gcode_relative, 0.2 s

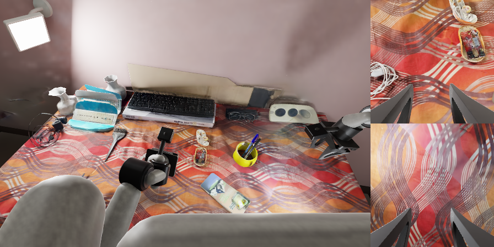R 421 -390 166, -2 21 -98, 100 8 0, 45. L 427 114 116, 65 -22 -73, -30 -95 1, 41. Base. Camera 66 58 673, 69 0 -72, 0 -100 0

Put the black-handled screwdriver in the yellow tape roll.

T1 G91 G1 X0.0 Y0.0 Z0.0 A0.0 B0.0 C0.0 S44.1
T2 G91 G1 X-18.5 Y44.8 Z-1.8 A-0.4 B3.9 C5.1 S42.3
